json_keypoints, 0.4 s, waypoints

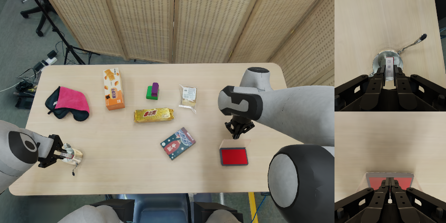R 381 -322 73, -48 -3 -88, 6 -100 0, 1. L 266 431 111, -3 -15 -99, -99 15 1, 13. Camera 163 -15 879, 37 1 -93, 3 -100 0
{"right": {"points": [437.8, -318.9, 178.8, 380.0, -311.5, 73.4, 381.3, -332.6, 73.3]}, "left": {"points": [270.0, 448.9, 229.7, 249.5, 433.2, 111.4, 282.1, 428.3, 111.0]}}

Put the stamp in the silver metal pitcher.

{"right": {"points": [367.2, -325.7, 182.7, 310.5, -319.5, 76.6, 311.9, -339.5, 76.6]}, "left": {"points": [273.0, 449.8, 207.1, 259.4, 430.4, 89.1, 279.3, 427.0, 89.1]}}
